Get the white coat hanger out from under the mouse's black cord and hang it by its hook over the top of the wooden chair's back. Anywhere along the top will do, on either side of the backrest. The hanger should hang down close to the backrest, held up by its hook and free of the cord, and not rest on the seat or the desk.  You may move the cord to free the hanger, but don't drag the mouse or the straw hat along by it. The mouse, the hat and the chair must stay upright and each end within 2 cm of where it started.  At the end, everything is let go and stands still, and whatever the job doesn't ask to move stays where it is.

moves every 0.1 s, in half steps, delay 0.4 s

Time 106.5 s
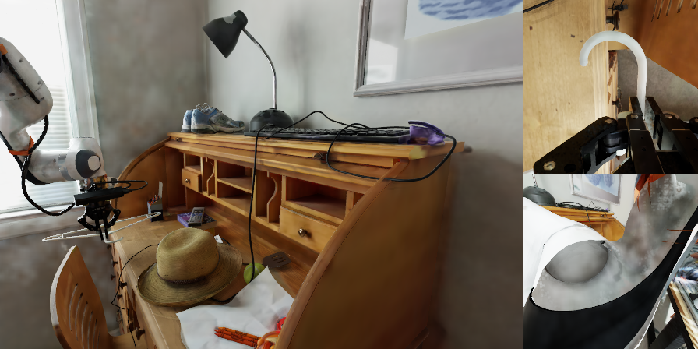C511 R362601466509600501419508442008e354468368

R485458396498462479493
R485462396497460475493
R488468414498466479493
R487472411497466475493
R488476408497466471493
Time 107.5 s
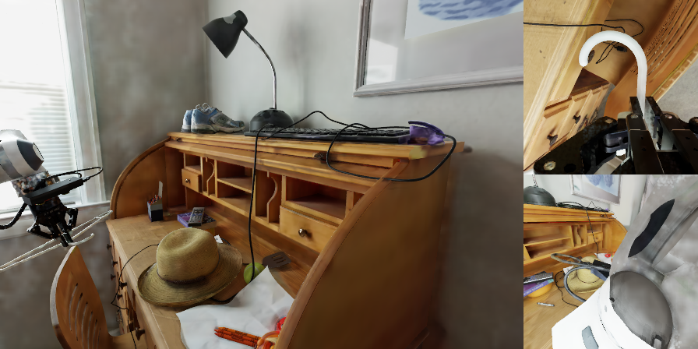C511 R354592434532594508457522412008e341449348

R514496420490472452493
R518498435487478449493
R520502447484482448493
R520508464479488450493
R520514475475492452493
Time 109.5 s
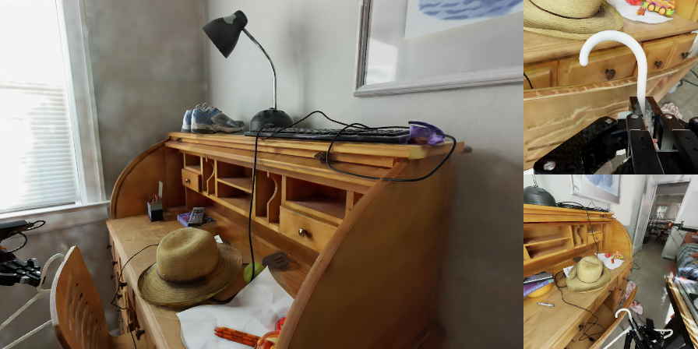C511 R355605407594530484489480403008e326476380

R497488499495502498493
R499492498
hold
hold
hold
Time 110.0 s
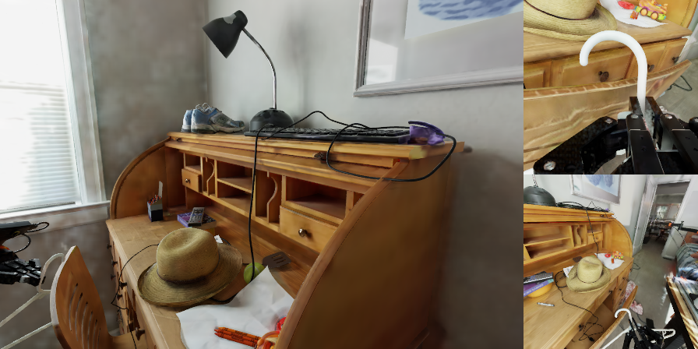C511 R355604407594527479486475404008e326478381

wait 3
R505512502
R508524505
R511534506
R509544507
R506542510
R504544511
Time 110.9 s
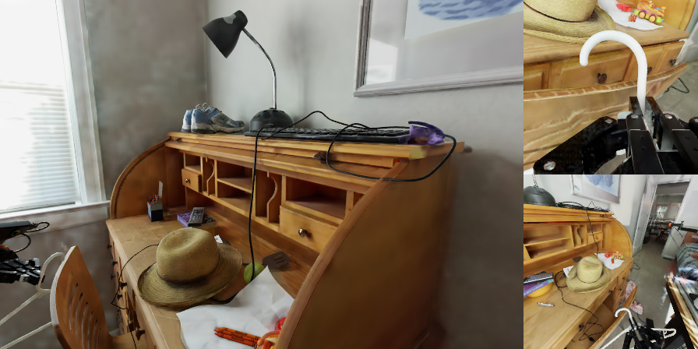C511 R355603406594526479486474404008e325478381

R501544513
R501544513
R501544513
R501544513
R501544513505496502493
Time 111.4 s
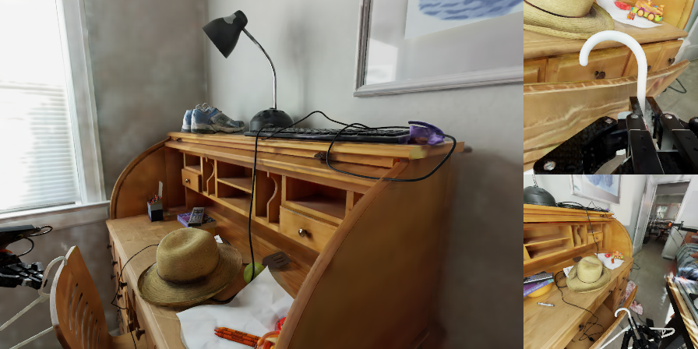C511 R357606406594526477484473405008e325481382

R498540511505498502493
R498534511505498502493
R498528511507498502493
R500524511507496502493
R499522509507496502493
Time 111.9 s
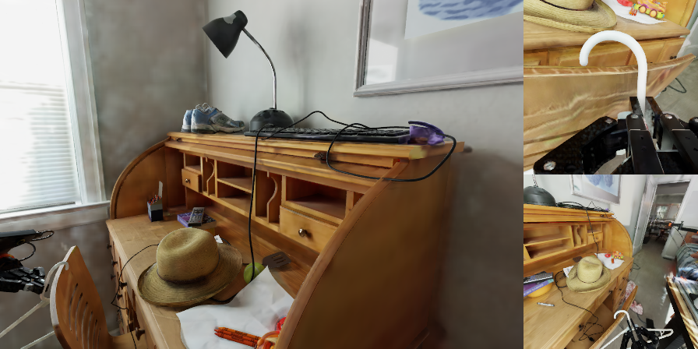C511 R357610406594526477485472405008e325483384

R499522509507496502493
R500520504
R500514504
R499508503
hold
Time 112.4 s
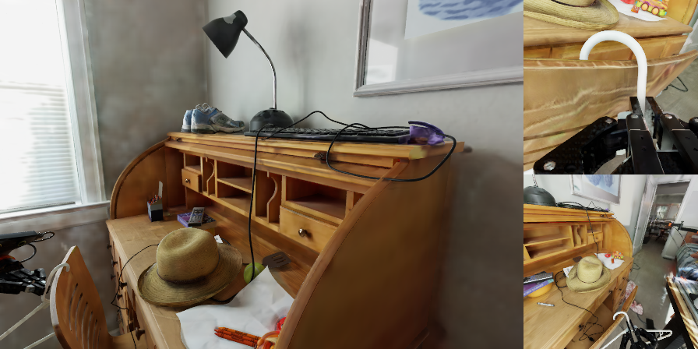C511 R357612407594526478485473405008e325485385

hold
hold
hold
hold
R502498499498500501519
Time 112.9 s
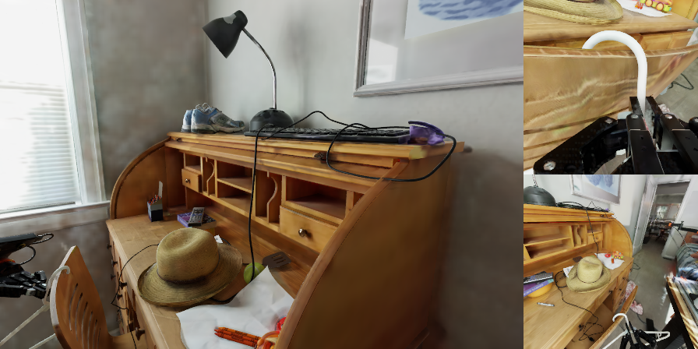C511 R357614407594527479486475404008e325486385

R502498499498500501519
R502498499498500501519
R500498500498500501510
hold
hold
hold
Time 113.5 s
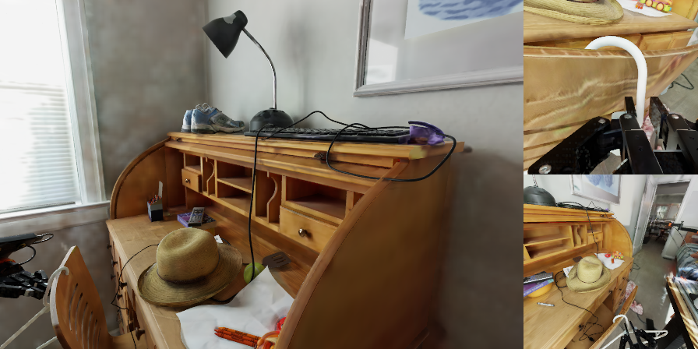C511 R357614407594527479486475404021e325486385

hold
hold
hold
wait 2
R488496502
R474492504
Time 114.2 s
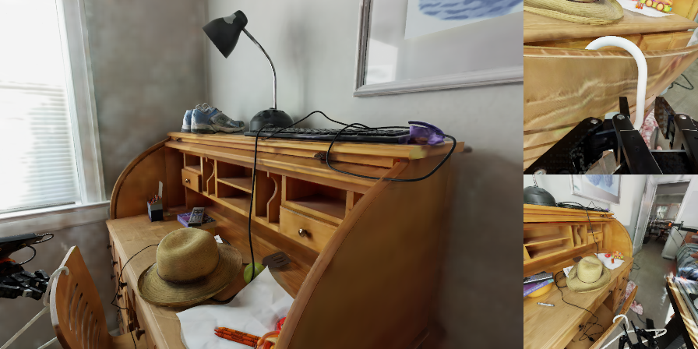C511 R357614408594527479486474404027e325486385

R461476498
R453462488
R450444477
R451430468
R467440470
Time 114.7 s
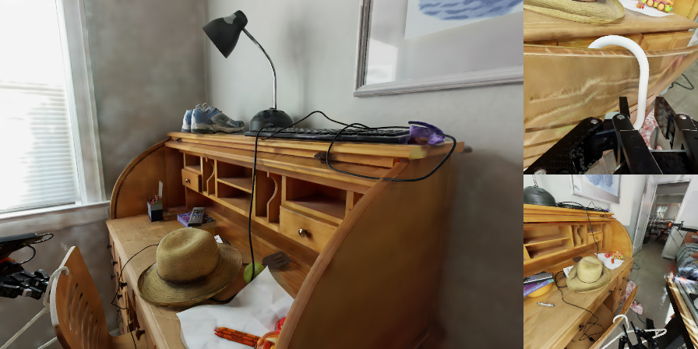C511 R356614408594528480487474404027e325486385

R484454474
R496470478
R503480480
R502486484
R499490492
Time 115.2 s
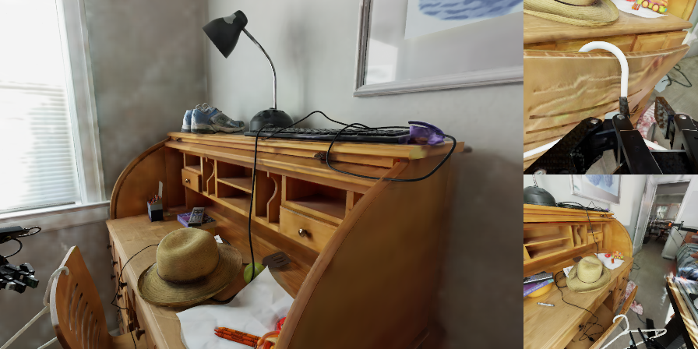C511 R347608407594529480487474404027e322482383

R497494497
hold
hold
hold
hold
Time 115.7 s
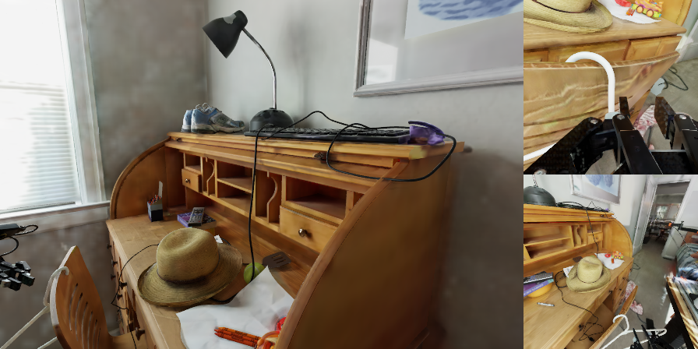C511 R347605404594527479486474405027e322479381

hold
hold
hold
hold
hold
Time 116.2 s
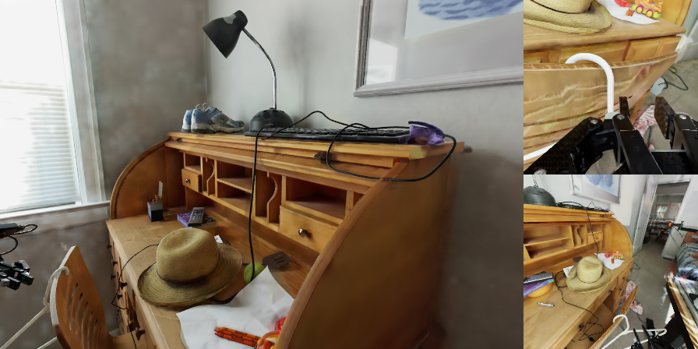C511 R347604404594527479487474404027e322479381

hold
hold
hold
hold
hold
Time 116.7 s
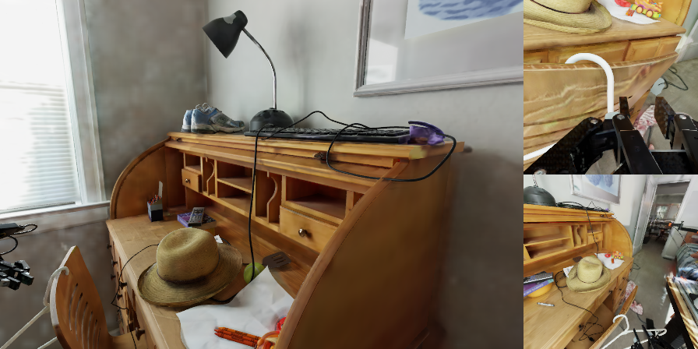C511 R347604404594527479487474404027e322479381

hold
hold
hold
hold
hold
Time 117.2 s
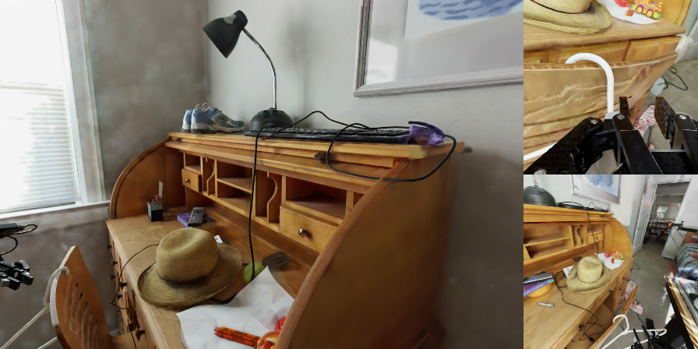C511 R347604404594527479487474404027e322479381

done
